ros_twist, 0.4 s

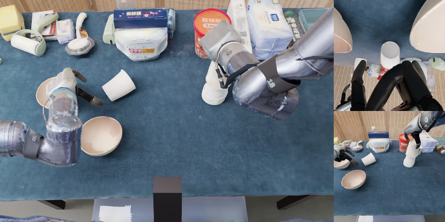R 444 -138 161, 0 -2 -100, 94 34 -1, 57, tips -31 85 131, -36 138 136, -35 79 81, -47 80 67, -56 85 47. L 413 220 77, 42 -65 -63, 80 60 -7, 93, tips 29 68 137, 39 154 135, 33 87 75, 49 84 63, 61 85 46. Camera -1 0 701, 49 1 -87, 0 -100 -1

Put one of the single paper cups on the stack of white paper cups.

right_twist: {linear: {x: 0.000, y: 0.003, z: -0.098}, angular: {x: 0.00, y: 0.00, z: 0.00}}
right_gripper: {position: 0.043}
right_thumb: {thumb_x: 0.000, thumb_y: 0.000, thumb_z: 0.000}
right_index: {index_x: 0.000, index_y: 0.000, index_z: 0.000}
right_middle: {middle_x: 0.000, middle_y: 0.000, middle_z: 0.000}
right_ring: {ring_x: 0.000, ring_y: 0.000, ring_z: 0.000}
right_little: {little_x: 0.000, little_y: 0.000, little_z: 0.000}
left_twist: {linear: {x: 0.000, y: 0.000, z: 0.000}, angular: {x: 0.00, y: 0.00, z: 0.00}}
left_gripper: {position: 0.099}
left_thumb: {thumb_x: 0.000, thumb_y: 0.000, thumb_z: 0.000}
left_index: {index_x: 0.000, index_y: 0.000, index_z: 0.000}
left_middle: {middle_x: 0.000, middle_y: 0.000, middle_z: 0.000}
left_ring: {ring_x: 0.000, ring_y: 0.000, ring_z: 0.000}
left_little: {little_x: 0.000, little_y: 0.000, little_z: 0.000}
